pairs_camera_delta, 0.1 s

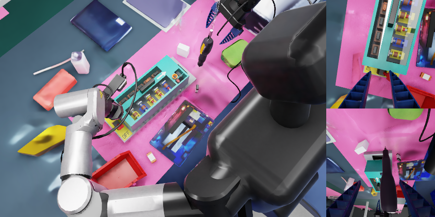R 193 -280 1070, -43 49 76, 59 79 -18, 79. L -171 -5 1039, 19 3 98, 85 49 -18, 36. Camera 1150, 0 -33 -94

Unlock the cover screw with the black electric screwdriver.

R: position x=+9 y=+11 z=-38 rotation rx=-8.0 ry=-2.7 rz=+10.6 grip=+1 | L: grip=+1
